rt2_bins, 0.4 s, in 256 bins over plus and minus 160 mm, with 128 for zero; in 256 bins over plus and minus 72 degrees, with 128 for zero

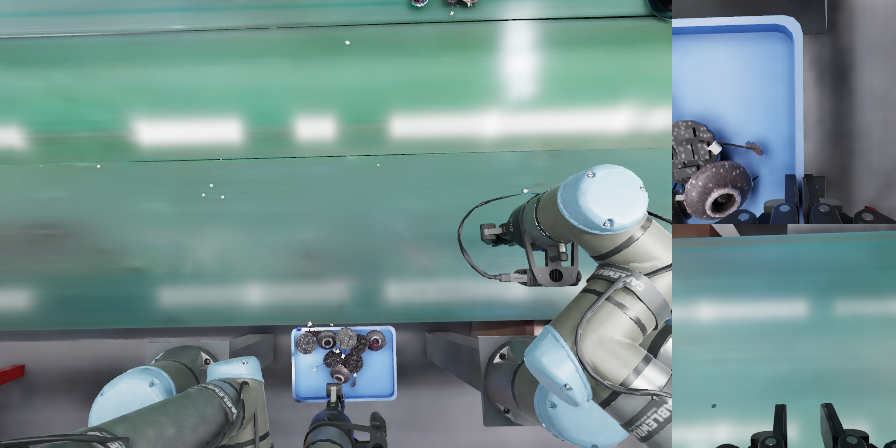R 254 -274 103, -1 0 -100, 0 100 0, 25. L -40 30 -23, 19 -10 -98, -98 0 -20, 6. Camera 143 16 862, 19 1 -98, -2 -100 -2

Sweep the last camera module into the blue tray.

0 129 127 128 128 128 128 184 128 128 128 128 128 128 255
